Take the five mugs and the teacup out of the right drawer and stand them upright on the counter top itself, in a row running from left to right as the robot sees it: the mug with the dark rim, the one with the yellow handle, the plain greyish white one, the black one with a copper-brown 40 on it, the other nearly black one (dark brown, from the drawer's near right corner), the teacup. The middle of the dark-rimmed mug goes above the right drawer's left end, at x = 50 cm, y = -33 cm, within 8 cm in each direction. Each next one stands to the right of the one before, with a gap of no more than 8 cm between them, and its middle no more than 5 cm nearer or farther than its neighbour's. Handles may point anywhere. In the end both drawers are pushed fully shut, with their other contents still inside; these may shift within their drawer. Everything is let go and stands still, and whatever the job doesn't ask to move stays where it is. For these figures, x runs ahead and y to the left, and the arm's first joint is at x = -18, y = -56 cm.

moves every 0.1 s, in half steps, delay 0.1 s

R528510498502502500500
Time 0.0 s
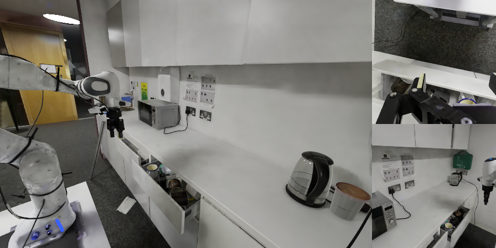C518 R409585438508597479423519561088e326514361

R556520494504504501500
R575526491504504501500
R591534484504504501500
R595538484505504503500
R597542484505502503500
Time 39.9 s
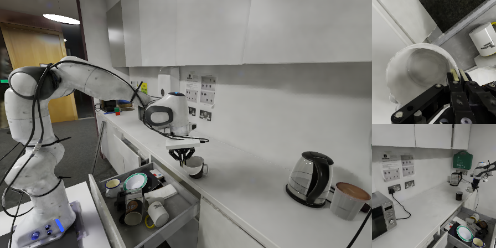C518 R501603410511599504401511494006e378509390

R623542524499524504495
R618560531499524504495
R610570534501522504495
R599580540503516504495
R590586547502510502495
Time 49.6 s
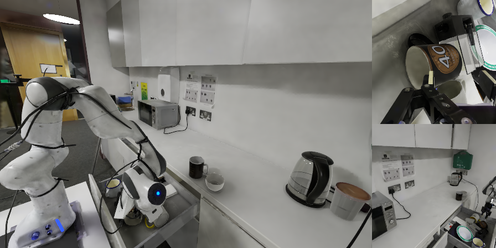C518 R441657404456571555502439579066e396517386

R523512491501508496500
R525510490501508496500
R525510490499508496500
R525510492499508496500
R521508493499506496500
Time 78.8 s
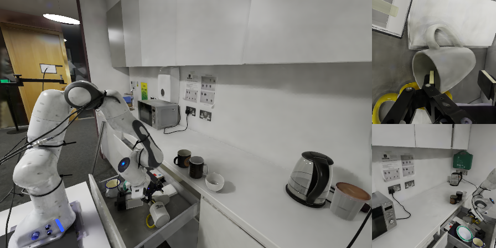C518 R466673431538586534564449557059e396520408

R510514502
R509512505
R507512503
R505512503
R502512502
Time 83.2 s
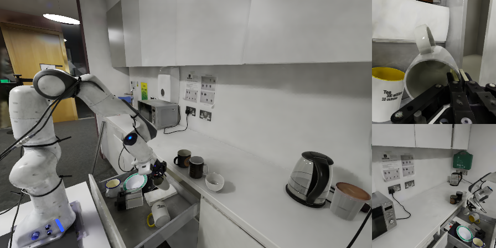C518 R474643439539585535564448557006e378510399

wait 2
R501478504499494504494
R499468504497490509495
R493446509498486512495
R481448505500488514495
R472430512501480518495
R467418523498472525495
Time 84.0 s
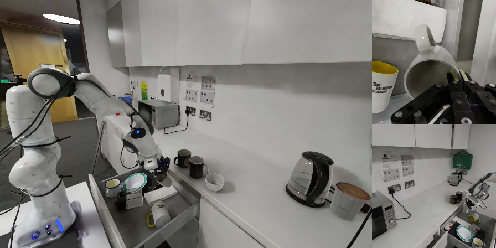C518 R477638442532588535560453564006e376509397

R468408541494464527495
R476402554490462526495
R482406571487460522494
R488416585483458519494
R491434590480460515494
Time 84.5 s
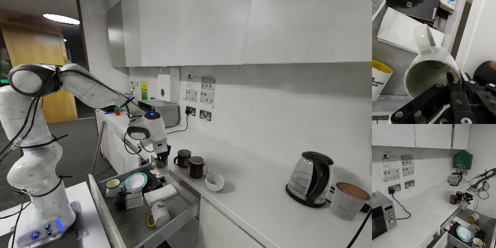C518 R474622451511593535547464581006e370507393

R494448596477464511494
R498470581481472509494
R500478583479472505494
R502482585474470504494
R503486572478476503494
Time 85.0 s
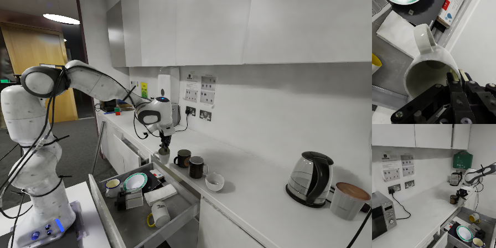C518 R474612464502597526529475592006e373508396

R504484580474474502494
R504486584469472498494
R504490566476480500494
R505492572473480498494
R505496574467476497494
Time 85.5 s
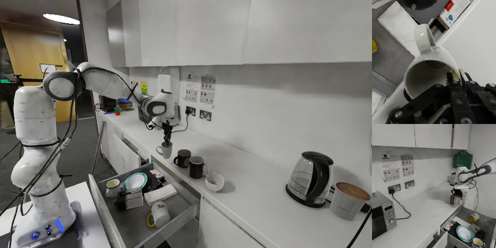C518 R475609479501600509509491599006e381512404

R511502585469480497494
R513508601475484498494
R514512593482490499494
R521530584488496500494
R528544577492500501494
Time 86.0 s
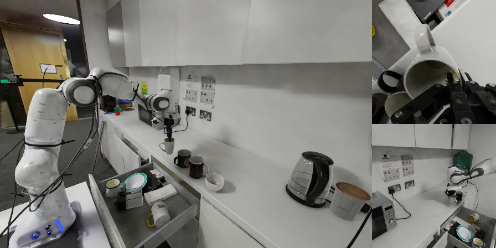C518 R476610493505600496497504600006e389519413

R520538556492502503494
R511534535494502503494
R503528520494502503494
R496522511
R491520507
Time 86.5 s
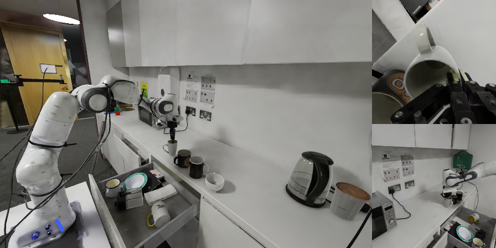C518 R481617501504600495497506600006e395526420

R491518507
R491518507
R491518509
R493518509
R491514509498500498534
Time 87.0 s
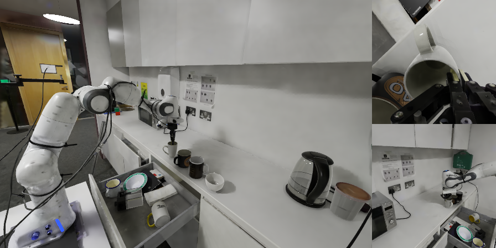C518 R481620501503600494497506600006e397527421

R491510507498500498534
R491506507498500498532
R489506506496500499523
R489506506496500499513
R489506506
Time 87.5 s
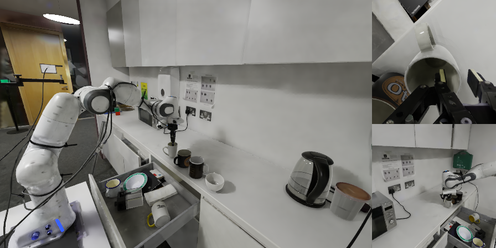C518 R481621501504600494497506600039e397527421

R489506506
R492506501
R495506497
R499504494
R499502494
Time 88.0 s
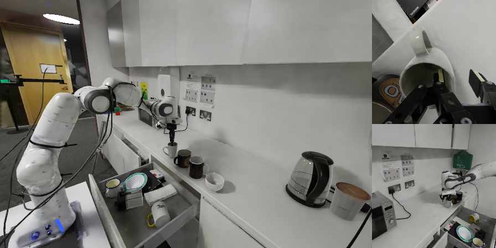C518 R480621503504600493497507600041e396527422

R499500494
hold
R498474498
R498450500
R498408500
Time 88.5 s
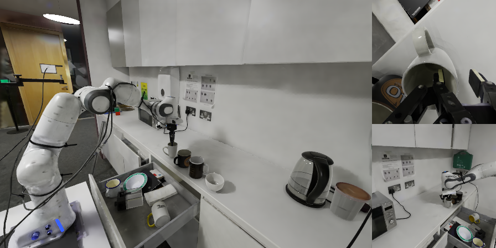C518 R480621502504600492497508600041e396527422

R498376500
R498398500
R496434503
R496472503
R496496503
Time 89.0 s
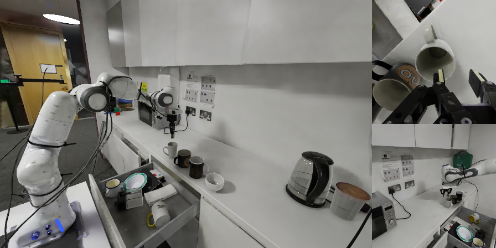C518 R480605501505599491498509600041e394525421

R498502502
R499500504
R499500504
R499500504
hold
hold
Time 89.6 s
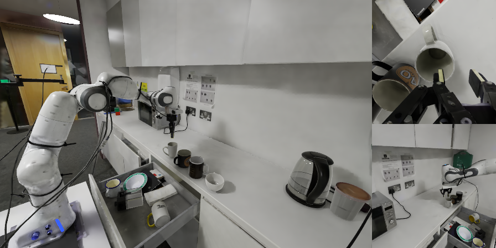C518 R479605502504600492497508600041e394525421

hold
hold
hold
R494492473496498499500
R486488444489494496500
R482484434487492496500
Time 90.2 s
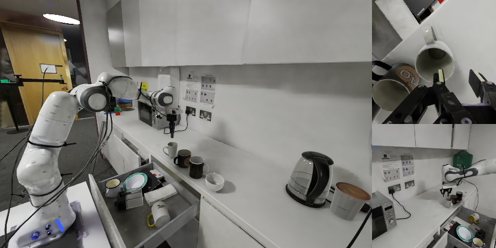C518 R479605501504600492496509600041e394524420

R473490413483490492507
R467498398480490491507
R463508386478488489506
R462516382478488489500
R464522382480488489500
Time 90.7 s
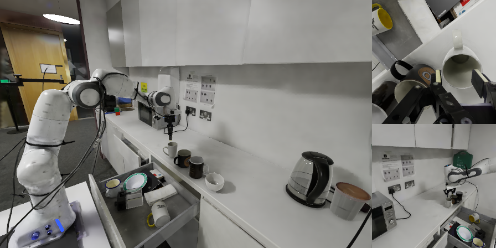C518 R477605488506598482491519598048e389520416

R465524386480486489500
R467530388482486489507
R467534390482486489507
R470534393482486489505
R472538395482484489500
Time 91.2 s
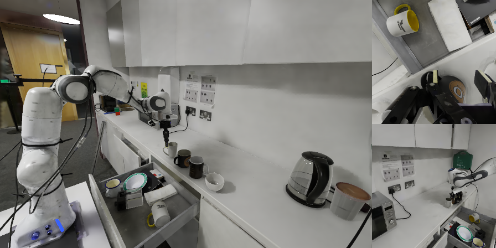C518 R473611471510595470486532594055e383515410

R473540397482484490500
R473542399482484490500
R475546401482484490507
R478550404482484490507
R478550408484486490506
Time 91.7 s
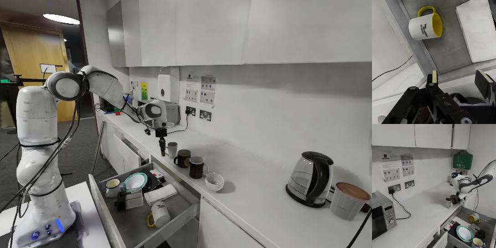C518 R470620454515590458480544588059e379512407

R481554412484486490500
R481556414484486490500
R482558418484488490500
R483562424484488490500
R487568429484490490500
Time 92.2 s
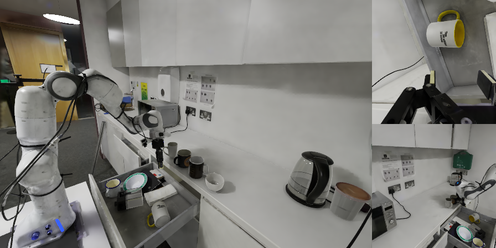C518 R468630438519583448474555579062e379512405

R490572435484490490500
R495580440485490492500
R498586444485488492500
R499584452485490494500
R497566466491492495500
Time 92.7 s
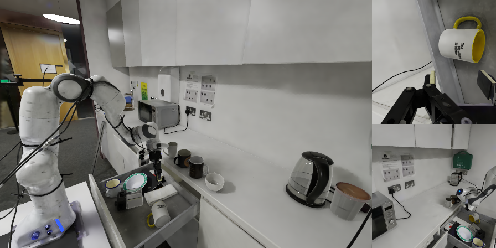C518 R468643426524575439471566570062e384514407

R498558476497494494500
R502548484501496494500
R502544486503496493500
R500540486505496495500
R498536488505496495500
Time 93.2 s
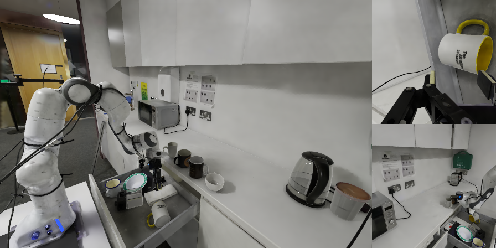C518 R469653421525572435470569566062e389518411

R497532490505496495500
R495528493505498495500
R493526495505498495500
R495526495505496495500
R495526497505496495500
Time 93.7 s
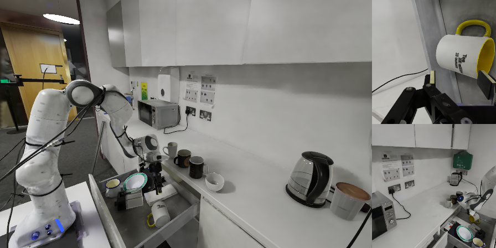C518 R469657419525572435470569566062e392519412

R495520497505496495500
R494516499505498495500
R492510503507498495500
R492508503507498495500
R494508503507496495500
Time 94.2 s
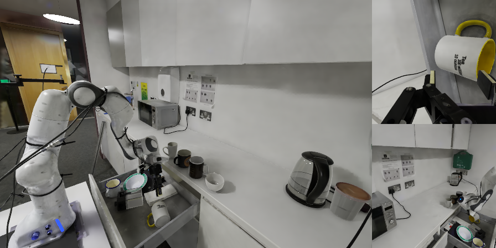C518 R469659418525572435470570565062e393520413

R494508503506496497500
R490506499
R490502499
R492498501
R494496503
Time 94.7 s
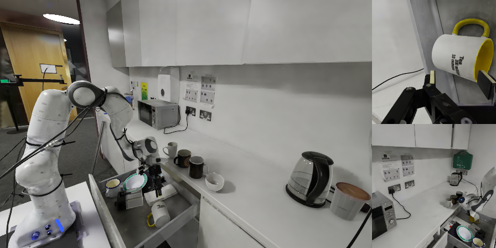C518 R469661418527573437470569567062e393520412

R496492503
R498492500
R498494500
hold
hold
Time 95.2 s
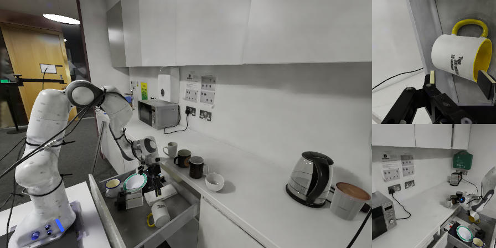C518 R469660418528573438470568567062e392520412

hold
hold
R506522487
R513542476
R515560467
R519574465
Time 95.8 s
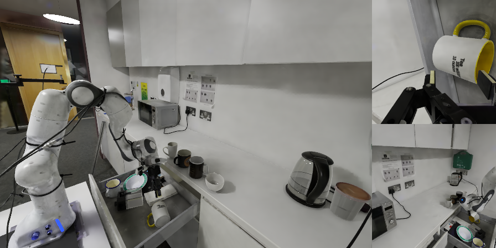C518 R469661417528573438470568566062e393520411

R519572467
R520562473
R500500500
R500500500500500500500
R501490506
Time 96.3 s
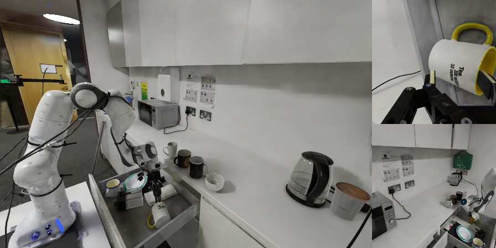C518 R470666413528573438470568566062e396522412

R501492506
R498494502
R498496502
R496498501
R496498501
R497504509
R496510517496502501500
R501518510
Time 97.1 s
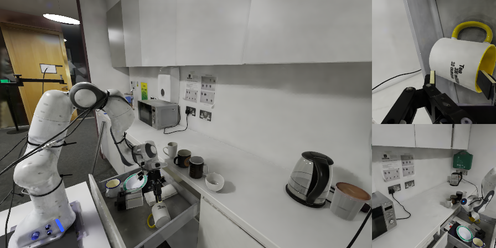C518 R470665414529573438470568567062e396522411

R504524499
R510532488
R515536480
R521536477
R525534478
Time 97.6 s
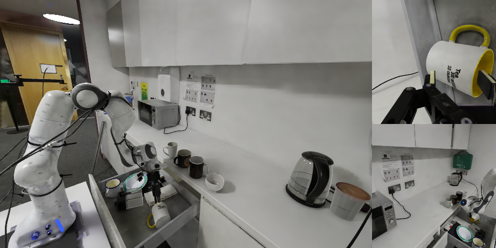C518 R469667413528573437469569566062e397523412

R526528486499502496488
R525524494501502496488
R522520499502502498491
R522518499
R522516499
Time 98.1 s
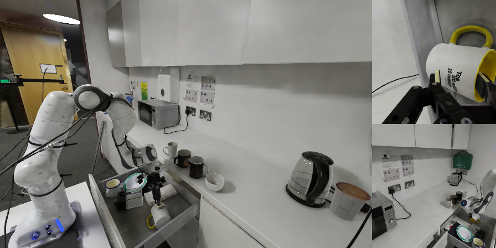C518 R469669411527572436470569565050e399524413

R520516499
R518516497
R512512498
R508508499
R502504502
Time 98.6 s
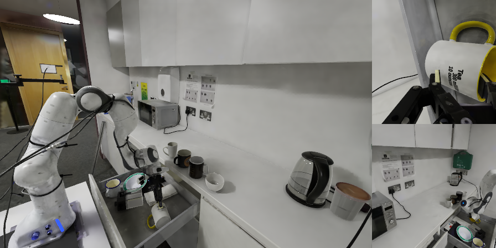C518 R472671410527572436471569566050e400525414

R502486498500498500460
R502472490500498500460
R505450479500498500460
R508432471500500500464
R507418465500498502472
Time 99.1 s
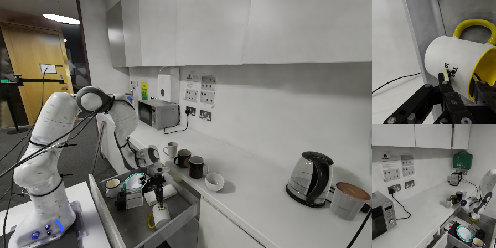C518 R474669409528571436472570565023e400525413

R497416464503498506482
R482406476503496508493
R477388481501498506495
R473366496514498512495
R470352504525498517495
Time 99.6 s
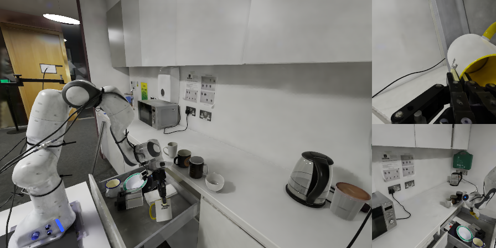C518 R479656405529572437473569567006e394519406

R468380501520498515495
R467416495514496510495
R465456493507496507495
R465482497503496508495
R470492500503496508495
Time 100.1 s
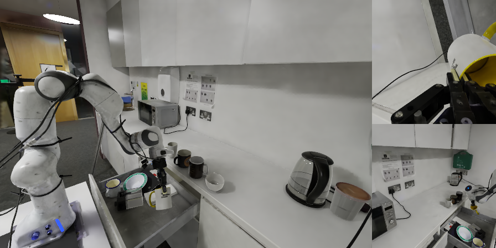C518 R478640405526578444470562573006e382511399

R476490502501498508495
R482484501
R488482502
R492486499
R493490497
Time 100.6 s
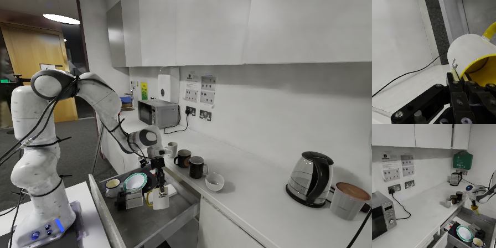C518 R475640405524580445467560573006e380510398

R495496497
hold
hold
R504504499
R504504499
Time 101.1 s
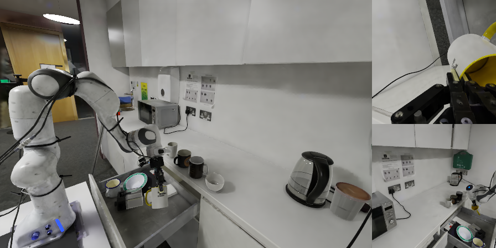C518 R474639405524580445467560573006e379510397

R504504499
R504504499
R504504501
R504504501
R504504501
R504502501
R504502501
R507500503
R507500503
R504500501
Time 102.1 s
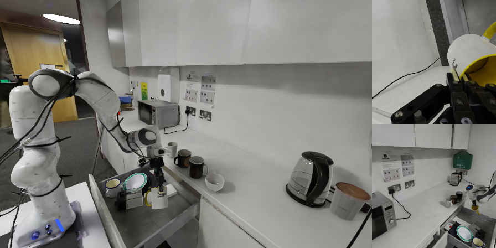C518 R474639405523580444467560573006e379510397

hold
hold
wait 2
R491468524506500499495
R480438545510502501495
R467408574518502501495
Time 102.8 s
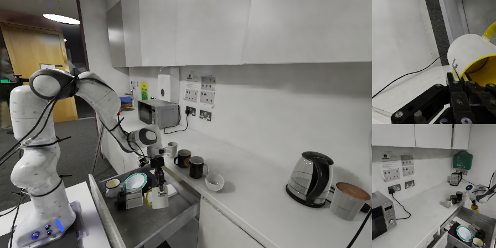C518 R475638406523580445468559574006e379510397

R455388590522502501495
R448382601527502502495
R443386604527502504495
R443396608527502504495
R445402609527502504495
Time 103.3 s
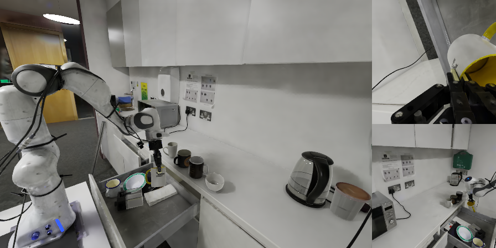C518 R469621425521588458471547584006e368507393

R448410613529502506495
R450416615529502506495
R459428605525502506495
R465438594521502505495
R471446587519502505495
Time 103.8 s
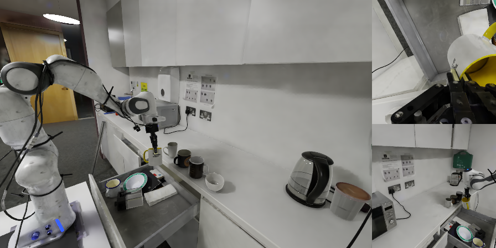C518 R461607445518594473473531591006e360506391

R480464558513502504495
R483468561513502504495
R482468567515504504495
R480466584519506505495
R486474567513504504495
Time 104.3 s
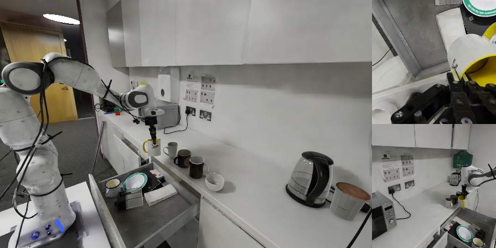C518 R456599460516597484473520594006e360506392

R489478572513506504495
R492484580515508504495
R492484594517508506495
R495488574513508504495
R500496579515508504495
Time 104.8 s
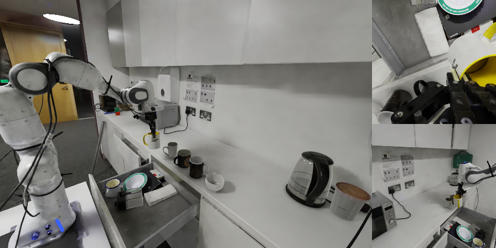C518 R453595472513599492474512596006e361506393

R505504586517508504495
R507506600519508505495
R508506580515508504495
R514518581512508502495
R521528584512508502495
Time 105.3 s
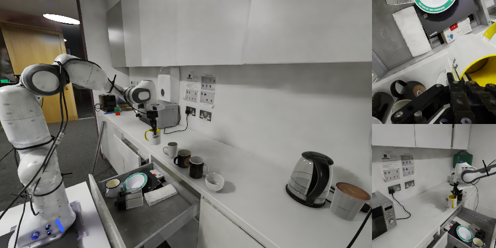C518 R452596486510600500476503597006e366507399

R524538593514508502495
R521530574512506500495
R524542569508506501495
R530550566506506499495
R533558570504506499495
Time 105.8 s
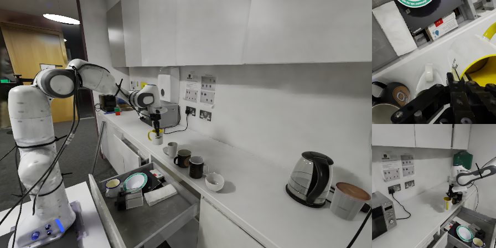C518 R455602498509600505477497597006e373510406

R539568569
R544576564
R540558549
R531544534
R521530521501504494495
